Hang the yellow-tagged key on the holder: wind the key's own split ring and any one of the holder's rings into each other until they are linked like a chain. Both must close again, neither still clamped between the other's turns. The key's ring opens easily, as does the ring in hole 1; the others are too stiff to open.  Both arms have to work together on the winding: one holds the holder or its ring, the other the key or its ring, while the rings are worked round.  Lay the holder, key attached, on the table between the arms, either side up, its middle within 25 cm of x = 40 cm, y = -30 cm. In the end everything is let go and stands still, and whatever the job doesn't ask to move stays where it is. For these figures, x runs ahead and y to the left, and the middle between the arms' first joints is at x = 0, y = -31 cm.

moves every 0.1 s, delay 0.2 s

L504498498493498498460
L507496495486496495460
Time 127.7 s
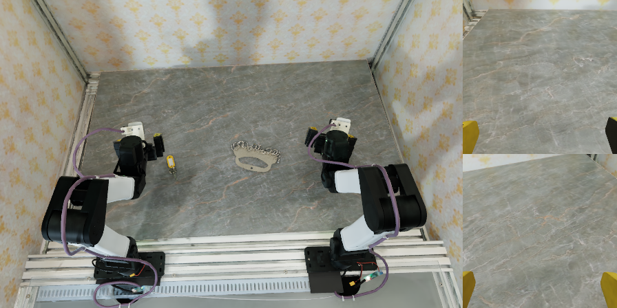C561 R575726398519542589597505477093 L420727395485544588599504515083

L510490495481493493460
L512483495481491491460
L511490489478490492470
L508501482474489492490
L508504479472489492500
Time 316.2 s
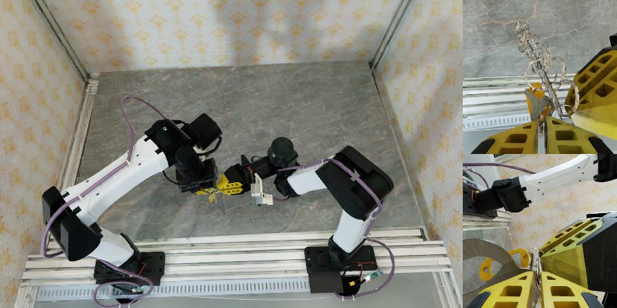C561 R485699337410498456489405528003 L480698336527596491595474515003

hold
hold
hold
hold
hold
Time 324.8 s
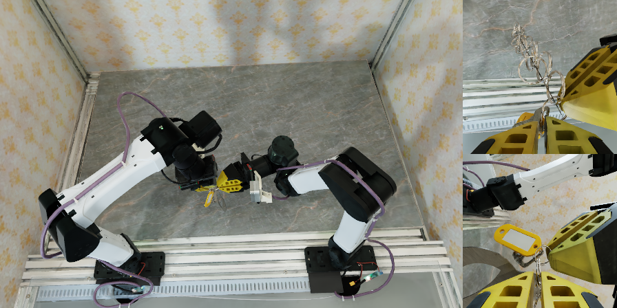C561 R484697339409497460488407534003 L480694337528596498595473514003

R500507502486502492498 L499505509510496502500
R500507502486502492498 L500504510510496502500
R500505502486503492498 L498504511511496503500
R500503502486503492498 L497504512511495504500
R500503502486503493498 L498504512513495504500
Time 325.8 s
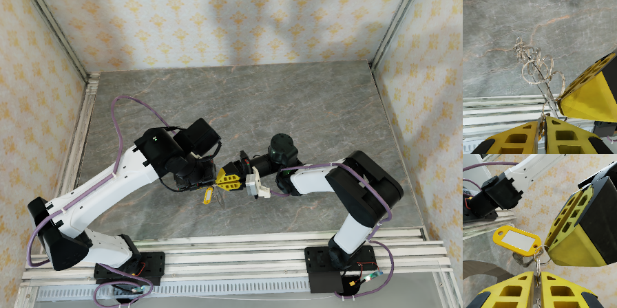C561 R484696340407499464480417553003 L479694339526595515595472513003

R501503504486504494498 L500502515516496505500
R501502504486504494498 L500501515516495504500
R501501504487504494498 L500502515516495504500
R502501504489504495498 L501502514516495503500
R502501504490504496498 L501502514515495503500
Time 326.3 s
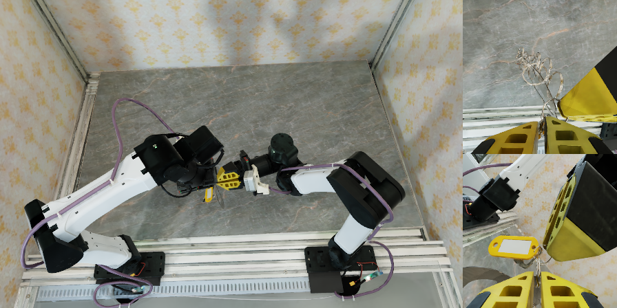C561 R484696341406500467478425562003 L479693340524594526596473510003

R502501504491503497498 L501502514515495503500
R502500504493503497498 L501503513513496503500
R502500504494503498498 L501504510512497503500
R502500503496503498498 L501504510511497502500
R502500503496503499498 L501504510509497502500
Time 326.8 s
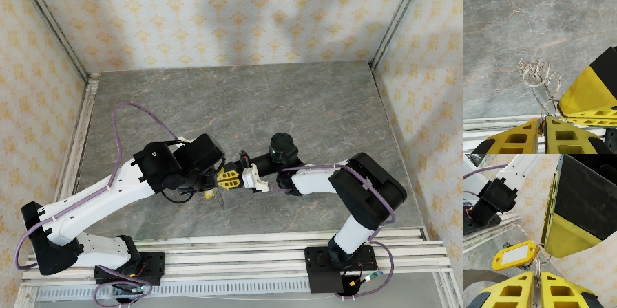C561 R484696341405500467477429567003 L479693340523592533596473508003

R503500504497503499498 L501504510508496502500
R502500504497503499498 L501504510507496503500
R502500503498503499498 L501504510507496503500
R502500502 L501504510507497503500
R502501502 L501505509506497503500
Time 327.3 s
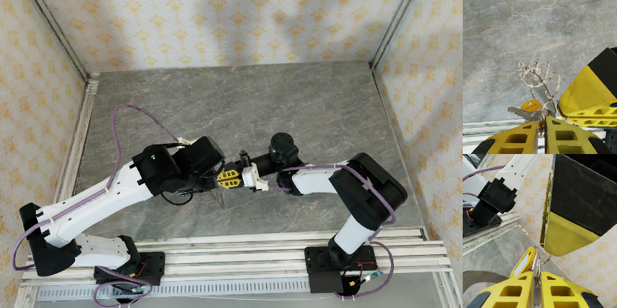C561 R484696342405500469477431569003 L480693340523590536596473508003

L500504508505497503500
L499503506503498502500
R500499498 L499503505502498502500
R500499497 L499503504
R500499497 L499503503
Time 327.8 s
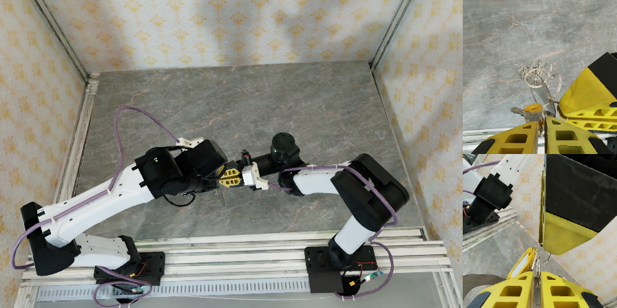C561 R484696343404501472479432570003 L480693342522589540596473508003

R500499497 L499503502
R500499496 L500503502
R500499497 L500503501
R500499497 L500502500
R500499497
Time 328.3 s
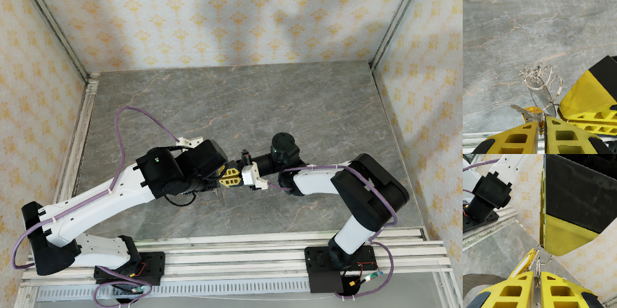C561 R484697343404501472479433571003 L480693342520589541596474509003

R500498497
R500498498
R500498498
R500498498
R501498498
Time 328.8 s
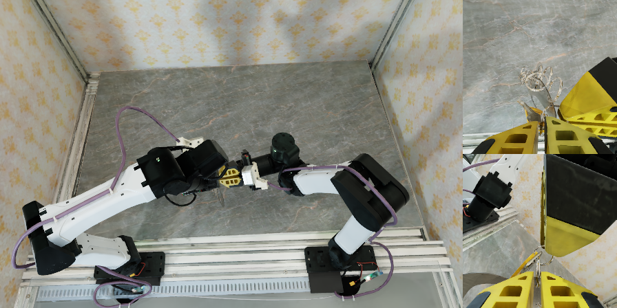C561 R484697343404501472479433571003 L480693342520589541596474509003

R501499499
R500498499
R500498498
R500498499
hold
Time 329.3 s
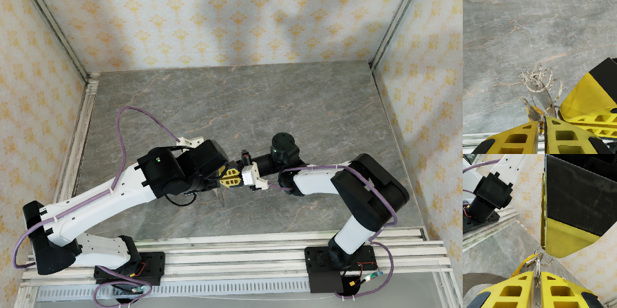C561 R484697343404501472478433571003 L480694342520589541596474509003

hold
hold
hold
hold
hold
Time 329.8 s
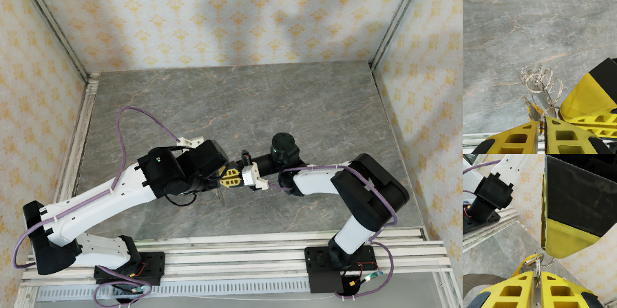C561 R484697343404501471478433571003 L480694342520589541596474509003

hold
hold
hold
hold
hold
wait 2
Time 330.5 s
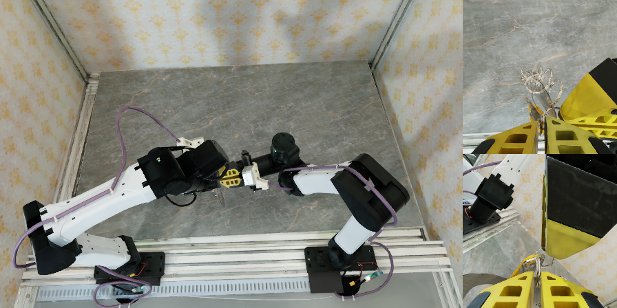C561 R484697343404501471478433570003 L480694342520589541596474509003

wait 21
R500499503498504500498 L502498502503503499500
R499498506497507500498 L504497505506506499500
R500498506495509499498 L505496505507507498500
R501499507494510499498 L504494506508508497500
R501500506493511499498 L504492505509508496500
R501502506492511498498 L504494505509509497500
R501502506492512499498 L505494505509509497500
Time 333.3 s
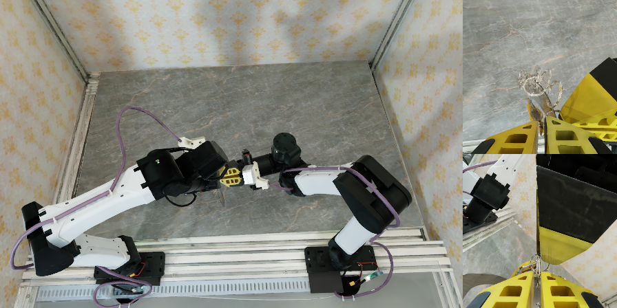C561 R485695344403500475481434573003 L480694343523587544596473503003

R501502506492512499498 L505494505509508496500
R501503506492512499498 L505493505509508496500
R501502506493512499498 L505492505509508495500
R501501507493512499498 L506491506509508495500
R501501507493512499498 L507491506509508494500
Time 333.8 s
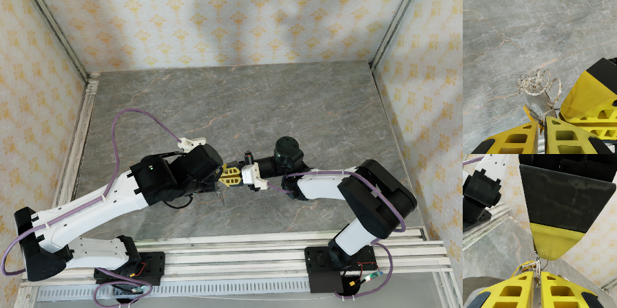C561 R485695344401501484487439578003 L481693344530582548595471492003

R501503507492512498498 L507492506509508494500
R501504507491512498498 L507492506509508493500
R502503507491512498498 L508492505508509493500
R502502507491512499498 L509492504508509492500
R502502507491513499498 L509492504506510491500
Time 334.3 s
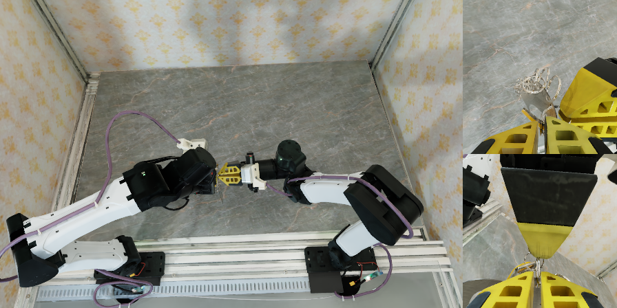C561 R485694345400501492494442581003 L481693344536577552593468483003

R502503506490513500498 L509492503505511491500
R503504506490513500498 L510491503505511490500
R503504506490513500498 L510491502505511490500
R503503507490513501498 L510490502505511489500
R503502507490513501498 L511489503505511489500
